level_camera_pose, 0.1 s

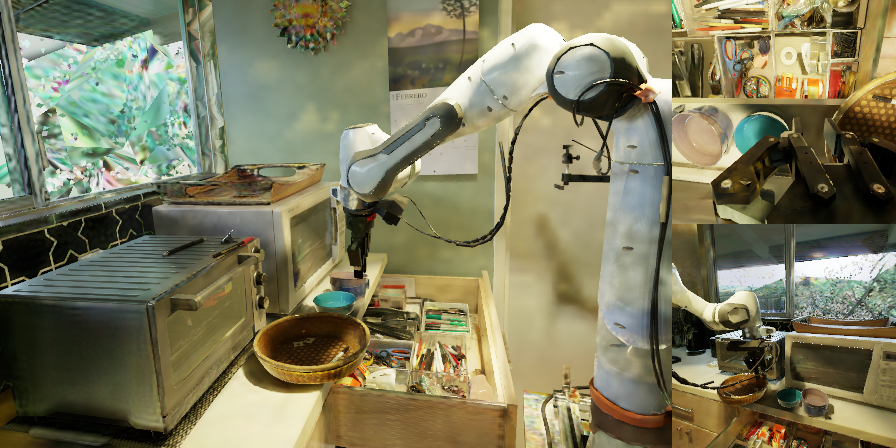R 43 349 1021, -2 99 14, -29 13 -95, 30. Camera 741, -1 22 98, 100 5 0
R511587505498599514471513405030

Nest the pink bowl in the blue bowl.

R508588517495599514471512405030
